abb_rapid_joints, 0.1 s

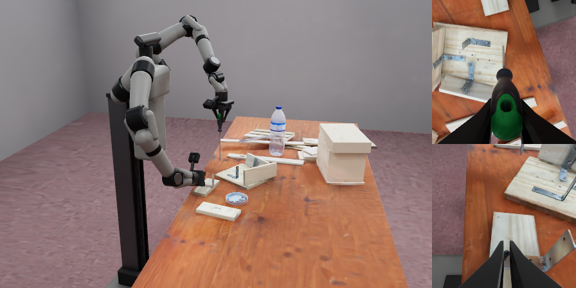R joints -43 49 -99 -82 22 -43 -12, 264 -49 55, 7 92 -37, 99 -3 12, 6. L joints -121 49 -113 -122 35 26 -51, 294 117 283, 0 0 -100, -95 30 0, 24. Camera 923 -1647 847, -33 88 -34, 94 35 0
T_ROB_R: MoveAbsJ [-42.6,49.1,-99.2,-81.7,21.8,-43.0,-12.0], vmax, fine, tool0;
T_ROB_R: g_MoveTo 5.6;
T_ROB_L: MoveAbsJ [-121.5,48.8,-113.4,-121.5,35.3,26.2,-50.7], vmax, fine, tool0;
T_ROB_L: g_MoveTo 24.4;

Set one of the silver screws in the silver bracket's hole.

T_ROB_R: MoveAbsJ [-42.9,48.8,-99.1,-81.9,21.8,-42.6,-12.1], vmax, fine, tool0;
T_ROB_R: g_MoveTo 0.0;
T_ROB_L: g_MoveTo 13.3;
